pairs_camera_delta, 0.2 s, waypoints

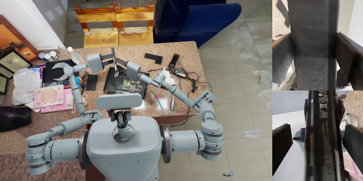R -130 -189 1042, -84 -49 24, -5 50 87, 70. L -165 -233 1077, 92 -32 22, 4 -50 -87, 51. Camera 1157, 0 -34 -94

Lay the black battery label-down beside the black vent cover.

R: position x=+39 y=+20 z=-3 rotation rx=+1.1 ry=+1.5 rz=-2.5 grip=+1 | L: position x=-5 y=+3 z=+2 rotation rx=+0.3 ry=-2.2 rz=+1.6 grip=-42
